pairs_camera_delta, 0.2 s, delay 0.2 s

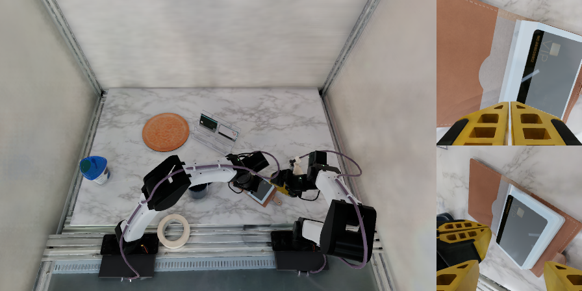R 221 154 964, -65 19 74, 69 56 46, 49. L 135 166 1000, 33 40 85, 87 21 -44, 0. Camera 970, 2 -51 -86

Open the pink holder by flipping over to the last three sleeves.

R: position x=+0 y=+0 z=+0 rotation rx=+0.1 ry=+0.0 rz=+0.0 grip=+1 | L: position x=-1 y=+8 z=+14 rotation rx=+0.3 ry=-0.1 rz=+0.0
